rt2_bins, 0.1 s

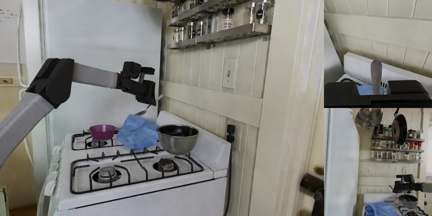R 654 197 222, 94 20 -28, 20 -98 -2, 10. Camera 83 -547 380, 63 75 -18, 77 -64 4

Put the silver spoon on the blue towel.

0 127 136 124 129 128 128 238
